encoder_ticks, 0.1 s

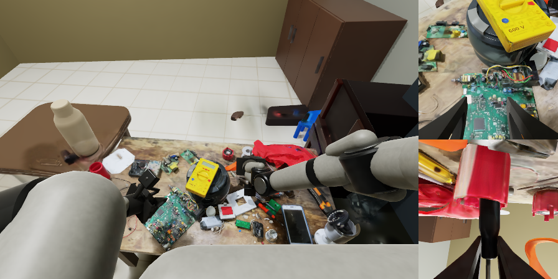R joints -44 7 -104 -48 -79 27 -41, 578 -99 91, 78 -18 -60, 14 98 -11, 15. L joints 10 82 -32 -119 33 -6 -7, 396 221 146, 58 -53 -62, -71 -70 -7, 39. Torso joints 520. Base. Camera 66 59 746, 69 1 -72, 0 -100 -1
1542,2128,866,1500,1150,2352,1577,15,2156,2983,1681,699,2421,1980,1967,39,520,0,0,2048

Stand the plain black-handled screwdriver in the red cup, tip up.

1558,2117,874,1528,1144,2349,1587,0,2156,2983,1681,699,2421,1980,1967,40,520,0,0,2048
